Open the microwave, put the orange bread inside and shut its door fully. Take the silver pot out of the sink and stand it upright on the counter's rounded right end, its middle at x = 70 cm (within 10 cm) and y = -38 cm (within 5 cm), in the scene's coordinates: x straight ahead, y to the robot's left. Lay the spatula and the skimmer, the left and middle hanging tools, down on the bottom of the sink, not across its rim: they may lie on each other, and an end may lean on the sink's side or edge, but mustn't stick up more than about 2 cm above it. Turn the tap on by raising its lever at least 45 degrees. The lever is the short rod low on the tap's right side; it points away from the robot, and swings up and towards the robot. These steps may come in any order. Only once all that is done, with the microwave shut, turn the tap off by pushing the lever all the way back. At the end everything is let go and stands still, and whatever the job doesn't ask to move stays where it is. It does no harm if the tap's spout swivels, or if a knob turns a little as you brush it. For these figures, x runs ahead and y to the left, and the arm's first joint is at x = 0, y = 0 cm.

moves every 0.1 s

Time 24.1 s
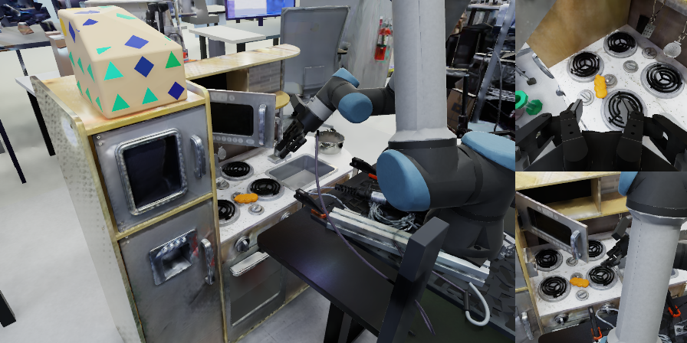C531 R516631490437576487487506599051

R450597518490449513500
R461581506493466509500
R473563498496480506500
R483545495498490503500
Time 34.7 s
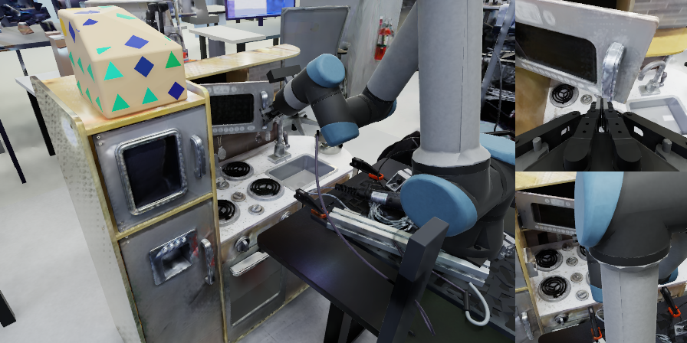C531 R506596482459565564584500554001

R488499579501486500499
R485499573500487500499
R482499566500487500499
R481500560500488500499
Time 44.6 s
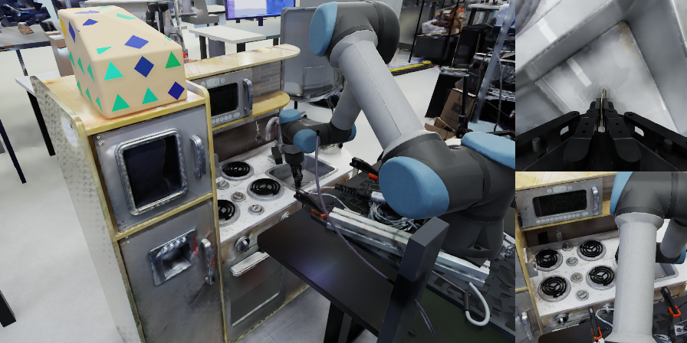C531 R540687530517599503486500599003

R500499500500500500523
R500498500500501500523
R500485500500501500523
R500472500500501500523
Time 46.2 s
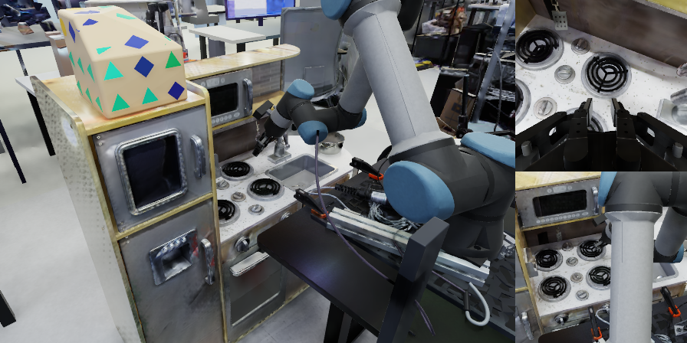C531 R500643518456585528546495589026

R384483472527530545500
R384491472530526544500
R394497480530521540500
R405502487529517537500
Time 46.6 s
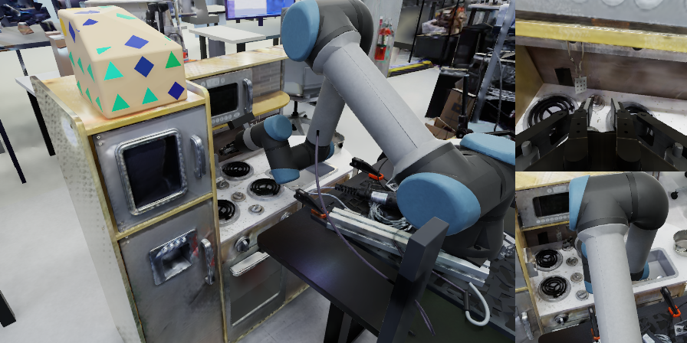C531 R468640513440552561570496571026

R428505498524512529500
R447507507519509522500
R466507510513506515500
R478507511509504510500
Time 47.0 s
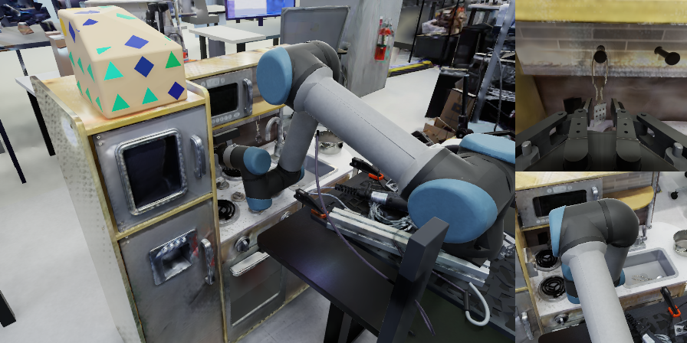C531 R454640514438529573576499565026

R487505509505503506500
R493504506503502503500
R496502503
R498502501
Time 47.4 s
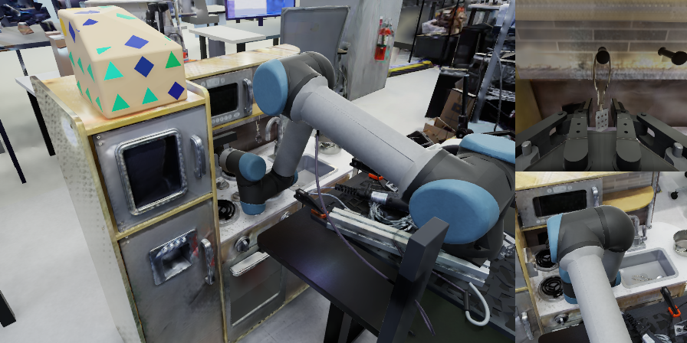C531 R451641516438522575577499563026

R499501501
hold
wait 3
R495503506
R489505513499499500500
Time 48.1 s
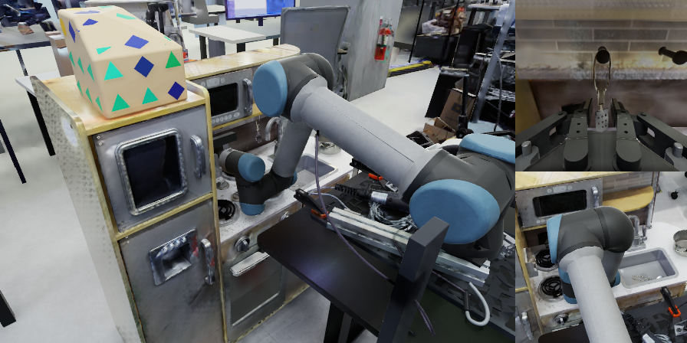C531 R451642516439522576578499563026

R487505515
R487505515
R490504513
R493503510
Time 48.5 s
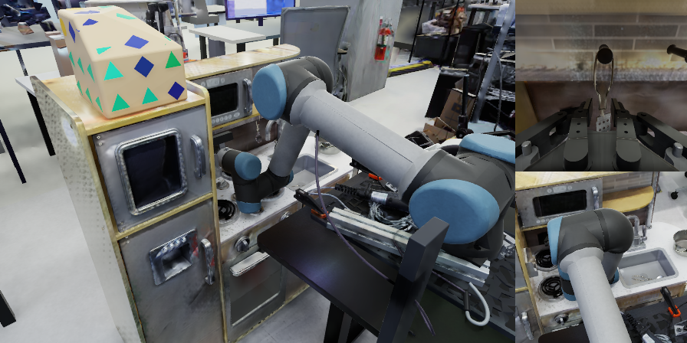C531 R448643519438522575577500564026

R495502508500500500474
R497502506500500500474
R498501504500500500474
R499501503
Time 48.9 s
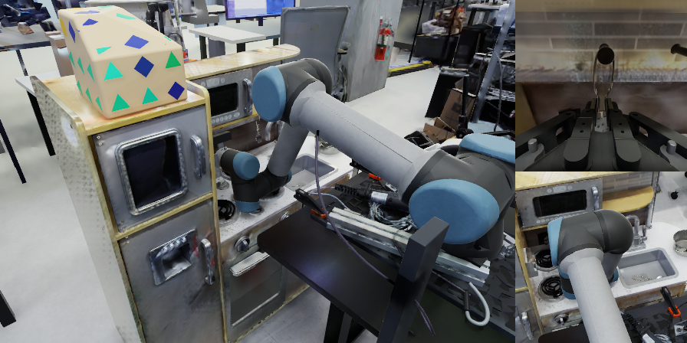C531 R446643521438522575577500564012

R500501502500500500488
R501501502500500500488
R501501501500500500488
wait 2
R501493501
R501485501
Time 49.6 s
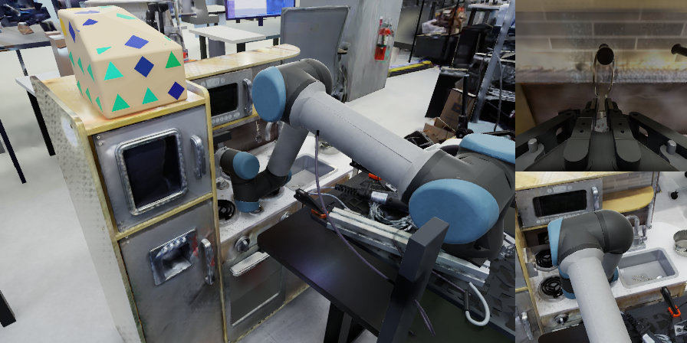C531 R446643521438522575577500564012

R507483494
R512481487
R520484478499500499490
R525487471497500498490
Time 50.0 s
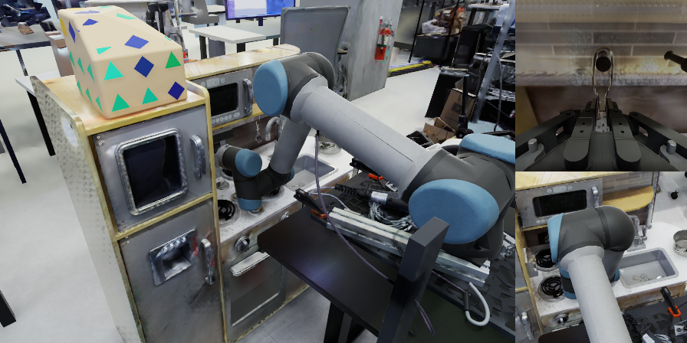C531 R448641519438523575577500564012

R530488470490498491490
R532488472482497485490
R551491479477489476490
R571494484473481469490
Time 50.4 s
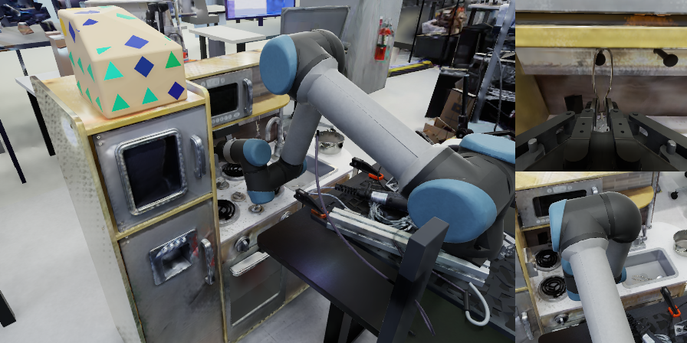C531 R457639513439540569575499566012

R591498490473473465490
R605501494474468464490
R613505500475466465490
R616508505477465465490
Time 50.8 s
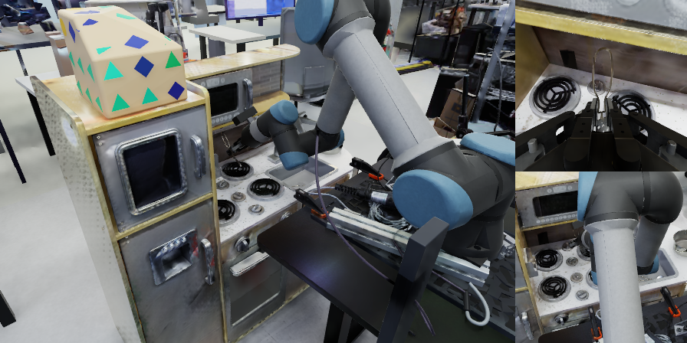C531 R480640512444571542556495583010

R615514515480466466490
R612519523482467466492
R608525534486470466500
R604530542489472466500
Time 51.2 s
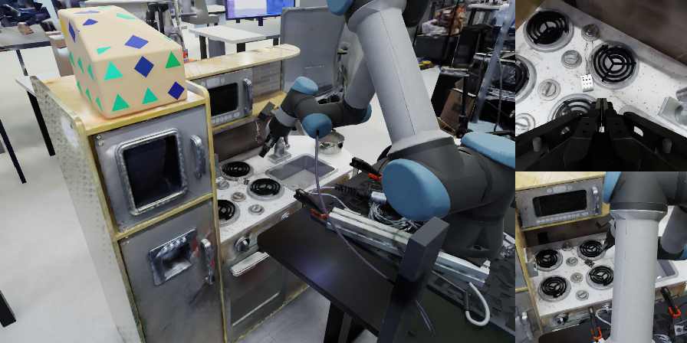C531 R504645517457588518533496594001

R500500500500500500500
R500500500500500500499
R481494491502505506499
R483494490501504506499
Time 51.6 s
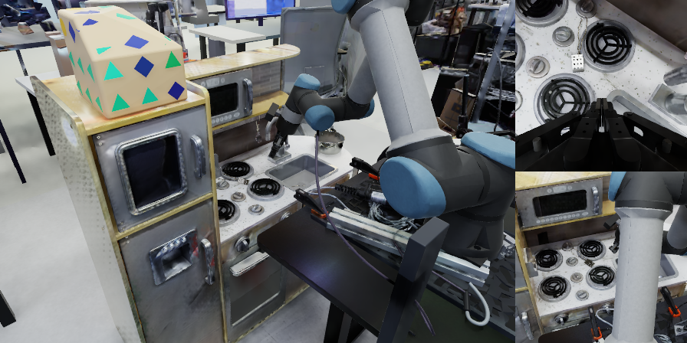C531 R513648521465593513526496596001

R490496493500502503499
R494497495
R497498496
R498498497
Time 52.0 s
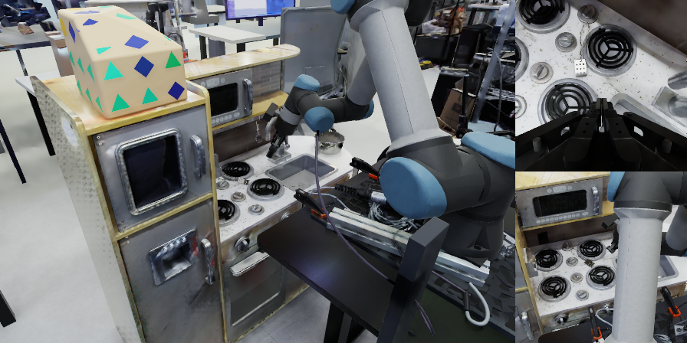C531 R511648520463592513528497596001

R498498498
R499498499
R499498500
hold
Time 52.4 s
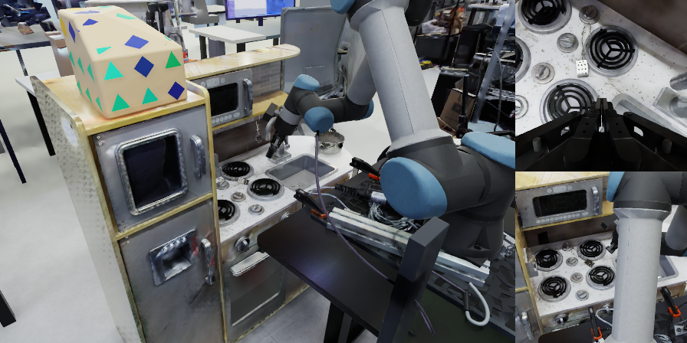C531 R511647519463592513527497596001

hold
hold
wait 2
R490507501502498506499
R479513501503497511499
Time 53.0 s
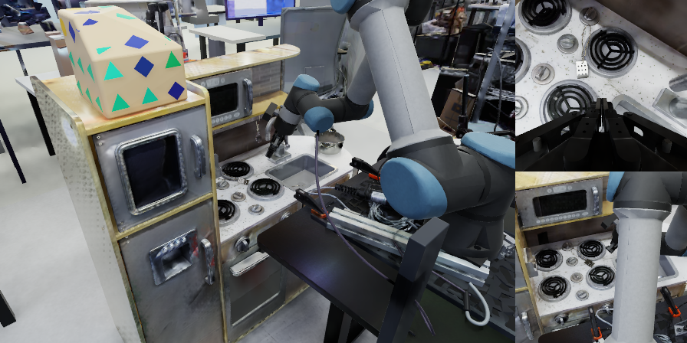C531 R510647519463592514527497596001

R460524501504494520514
R444534501506492527507
R432538502506491530510
R425540504507491531510
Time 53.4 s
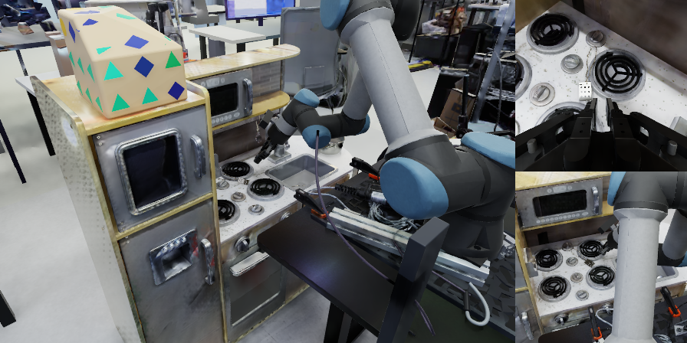C531 R498654520444581515522497597011

R425535506506492526500
R427529508505494520500
R439522507503496514500
R450517507502497509500
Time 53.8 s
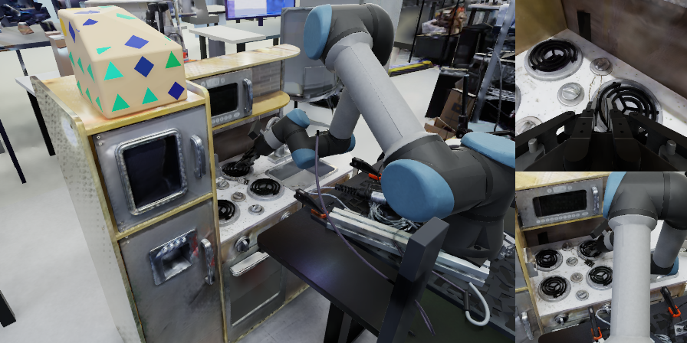C531 R481660522429569515518496598011

R463512505501498505500
R473509504500499503500
R483507502
R490505501
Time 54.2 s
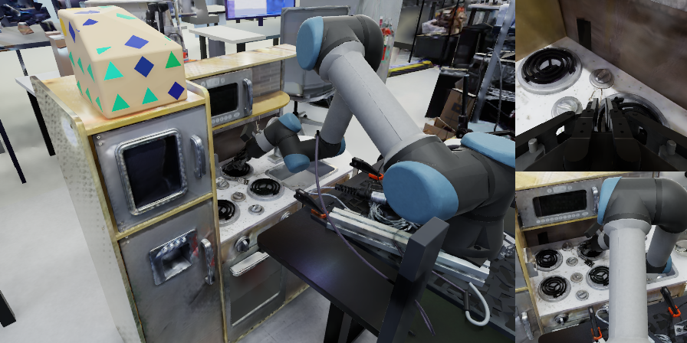C531 R473662523427566515517496599011

R494504500
R497504500
R498504499
R499504499
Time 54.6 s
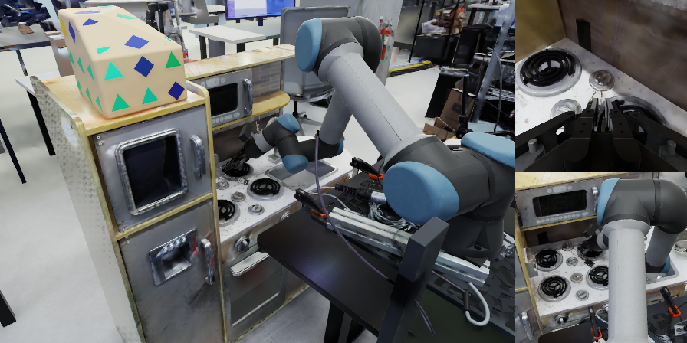C531 R472662524426566515517496599011

R500503499
hold
hold
hold
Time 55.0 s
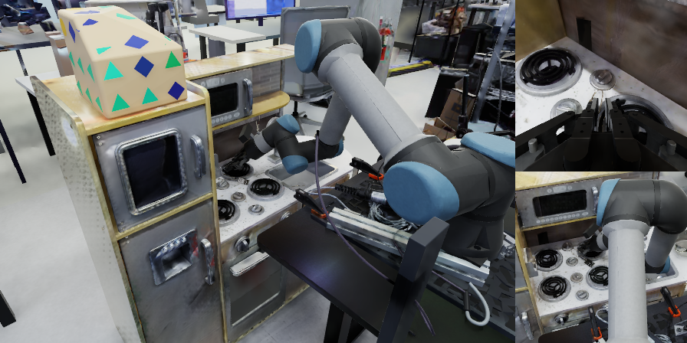C531 R472663523426566515517496599011

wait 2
R490503503501501499500
R480506505501501498500
R474511506501502498500
R470515507501502497500
R476515505
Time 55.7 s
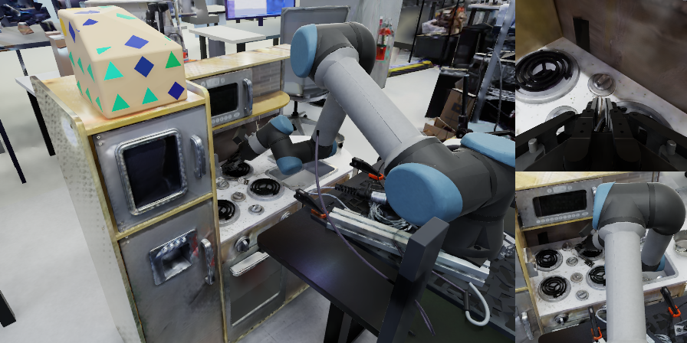C531 R467665525428567516518495598011

R482515504
R488512503
R492509502
R495507501500500500489
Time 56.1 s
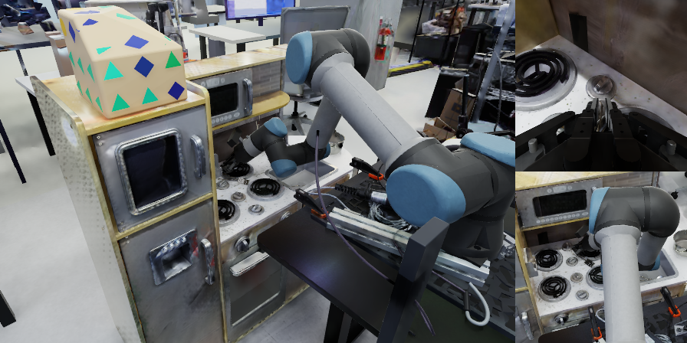C531 R463668525429568517518495598011

R497505501500500500489
R498504500500500500489
R499502500
hold
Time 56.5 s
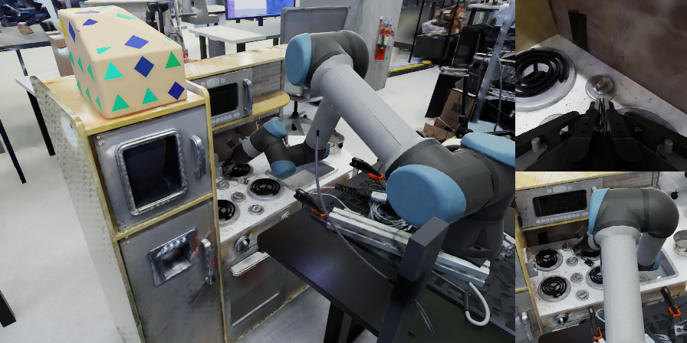C531 R463669525429568517518495598004

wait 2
R500493500
R501485499
R502481499
R503477499
R503478499
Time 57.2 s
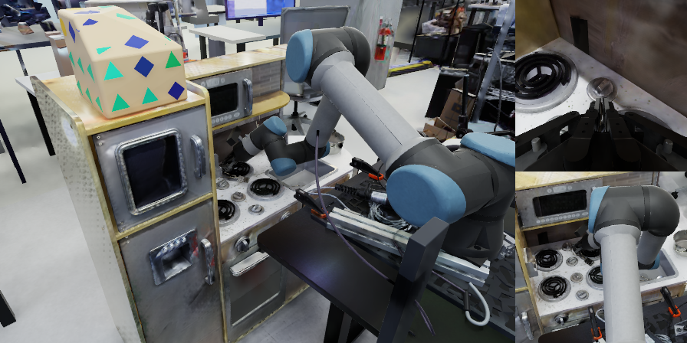C531 R463666525429568516518495598004

R503480500
R502485501
R502489501
R501492502
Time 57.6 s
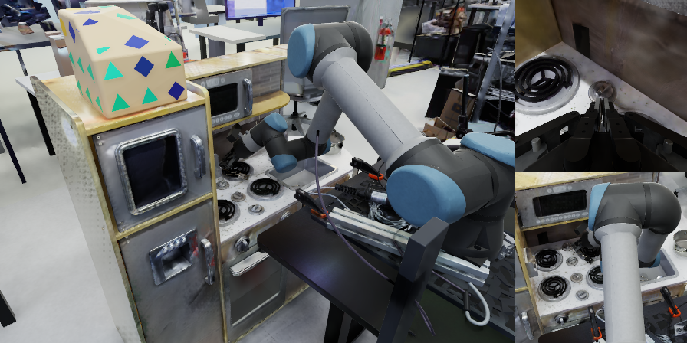C531 R463663524429568516518495598004

R501494502
R501495502
R501495502
R501496502
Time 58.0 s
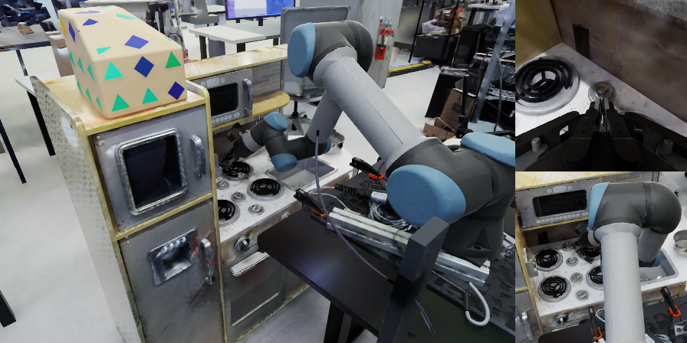C531 R463663525429568517518495598004

R501497501
R501498501
hold
hold
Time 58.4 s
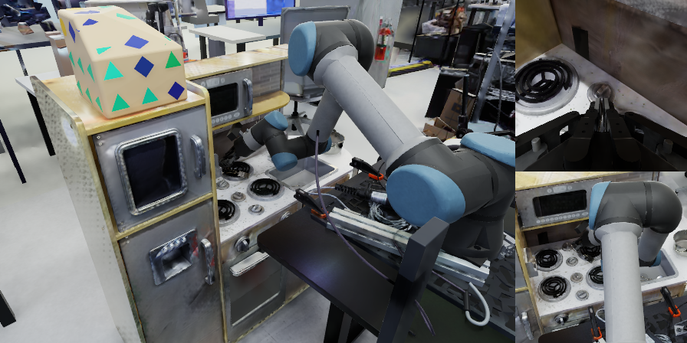C531 R464662525429568517518495598004

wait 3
R511500495
R523499491500498500497
R541498485500497499497
R555496481500496499497
R567495482500493499497
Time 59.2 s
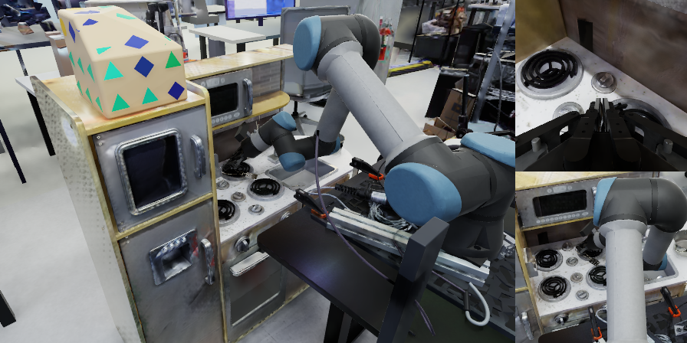C531 R472662522429569515516495599004

R574495484500491499497
R579495494500486499497
R581495504500482499497
R583495514500478499497
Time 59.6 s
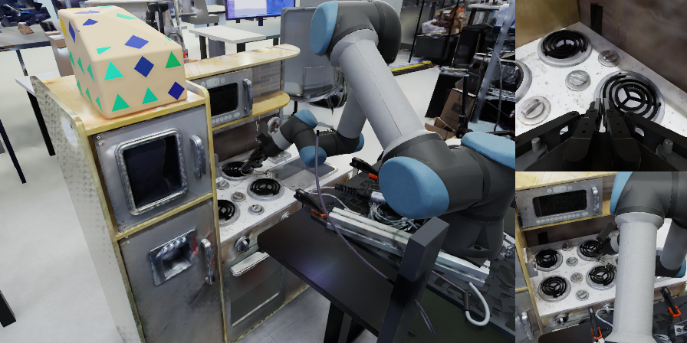C531 R491661520429570507505495600004

R583495521500475499497
R583496526500474499497
R583497528500473499497
R577506528500475499497
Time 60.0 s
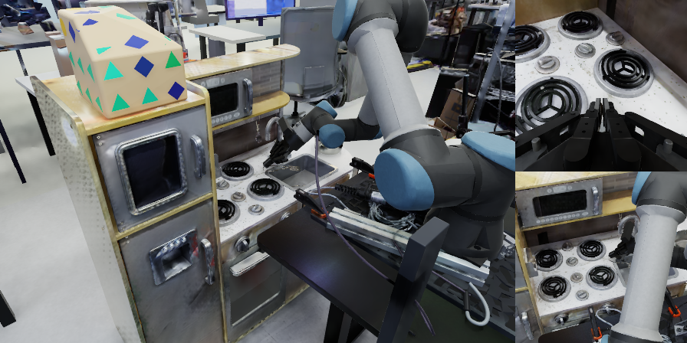C531 R511661526430571492484495599004

R572516527500477500497
R557530521500482500497
R544542517500487500497
R530551511500492500497
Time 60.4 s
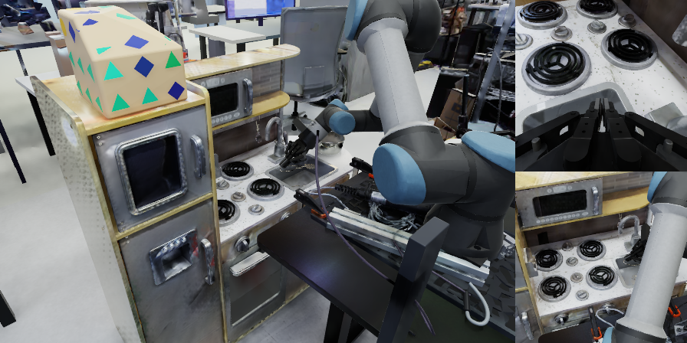C531 R525666531432571481468495595004

R520557507500495500497
R513553505
R509548503
R506538502
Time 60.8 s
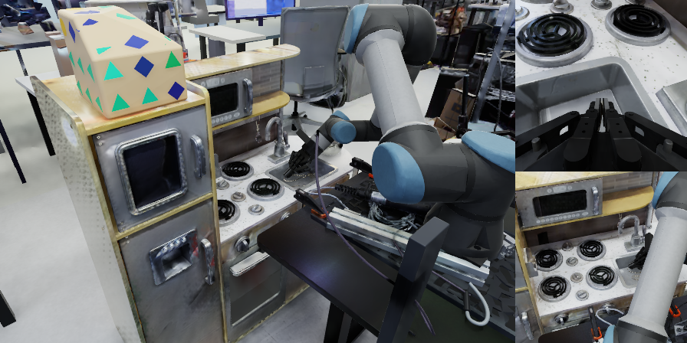C531 R529678533433571479466495594004

R504529501
R503520501
R502513501
R501508500
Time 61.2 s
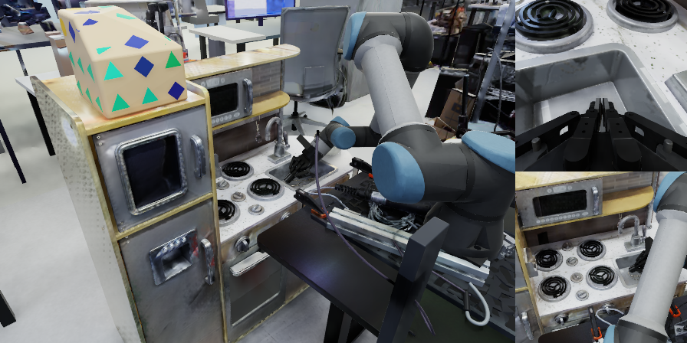C531 R530683533433571479465495594004

R501505500
R500504500
R500503500
R500502500
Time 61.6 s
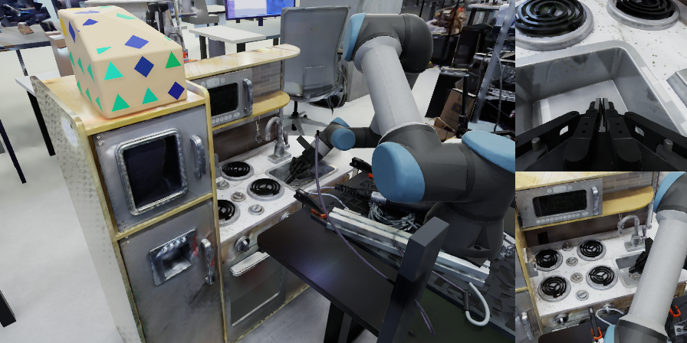C531 R530684533433571479465495594004

hold
hold
hold
hold
R500499500500500500517
